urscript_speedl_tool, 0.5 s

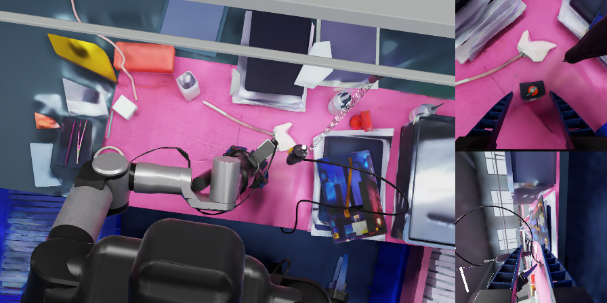R 308 1313 -110, 32 20 93, -6 98 -19, 40. L 81 1374 161, 32 90 30, 68 0 -73, 78. Camera 1417, 0 99 14, 100 0 0

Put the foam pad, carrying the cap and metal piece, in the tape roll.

speedl(in_tool([0.000, 0.000, 0.000, 0.00, 0.00, 0.00]), a=5) # right
rq_move(155) # right
speedl(in_tool([-0.005, -0.001, 0.022, 0.00, 0.00, 0.00]), a=5) # left
rq_move(59) # left
